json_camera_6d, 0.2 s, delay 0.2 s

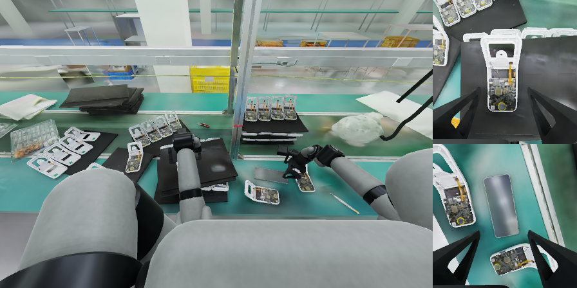R 337 123 743, -33 56 76, 36 -67 65, 89. L -147 60 714, -19 26 95, 96 -13 23, 88. Base. Camera 702, 0 -70 -72
{"right": {"position": [0.337, 0.123, 0.743], "rotation": [-0.873, -0.487, -0.018, 0.361, -0.672, 0.646], "gripper": 0.089}, "left": {"position": [-0.147, 0.060, 0.714], "rotation": [-0.184, -0.956, 0.230, 0.964, -0.130, 0.230], "gripper": 0.088}, "base": [0.000, 0.000, 0.000]}

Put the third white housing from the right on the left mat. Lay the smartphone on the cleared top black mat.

{"right": {"position": [0.304, 0.126, 0.756], "rotation": [-0.913, -0.396, -0.102, 0.225, -0.695, 0.683], "gripper": 0.090}, "left": {"position": [-0.149, 0.062, 0.715], "rotation": [-0.188, -0.954, 0.233, 0.964, -0.133, 0.230], "gripper": 0.090}, "base": [0.000, 0.000, 0.000]}
